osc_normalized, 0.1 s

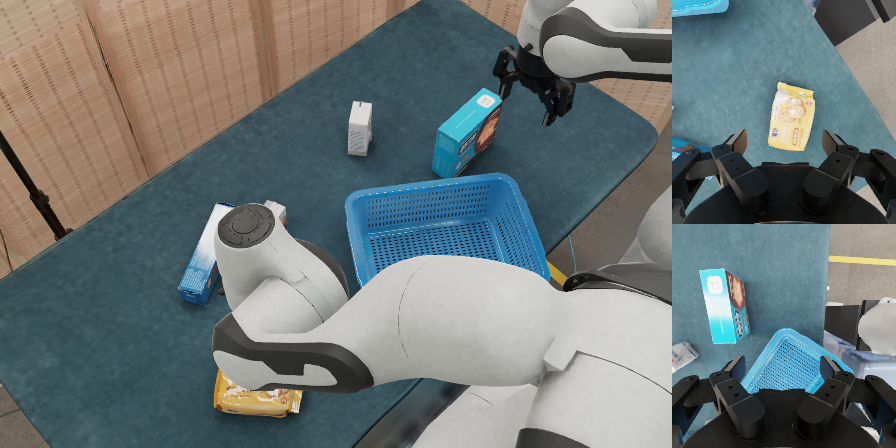R 327 -247 300, -2 -2 -100, -100 -1 2, 85. L 342 343 189, 0 0 -100, -78 62 0, 85. Camera -54 565 1174, 41 -38 -83, -68 -73 0

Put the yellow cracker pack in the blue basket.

[0.000, 0.000, 0.000, 0.000, 0.000, 0.000, -1.00, 0.009, 0.047, -0.126, 0.002, 0.000, -0.057, -1.00]
